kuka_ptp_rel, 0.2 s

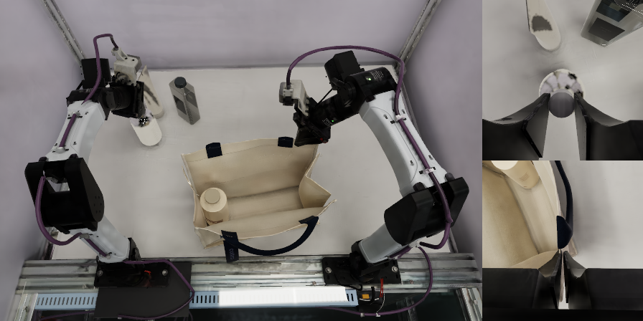R joints 17 89 95 -78 -41 -54, 263 -133 248, 4 70 -71, 98 -18 -11, 4. L joints 5 96 80 -32 16 16, 438 309 174, 68 -21 -71, -30 -95 -1, 29. Camera -186 -8 946, 49 2 -87, -1 -100 -3

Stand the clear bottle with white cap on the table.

R: GRIP(0.0)
L: PTP_REL {A1 0.01, A2 0.15, A3 -0.87, A4 1.03, A5 0.00, A6 0.01}
L: GRIP(0.0)
